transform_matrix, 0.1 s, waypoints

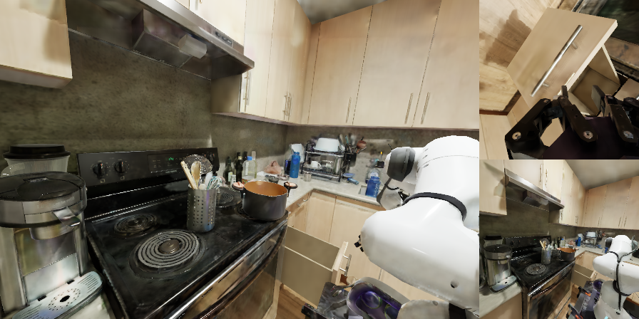R 654 86 413, -12 62 -78, -57 60 56, 42. Camera -376 149 967, 80 58 -17, 59 -80 6
matrix: -0.814 -0.568 -0.122 0.654 -0.511 0.600 0.615 0.086 -0.277 0.563 -0.779 0.413; gripper: 0.042

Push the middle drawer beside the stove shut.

matrix: -0.922 -0.384 -0.046 0.639 -0.297 0.626 0.721 0.075 -0.249 0.679 -0.691 0.414
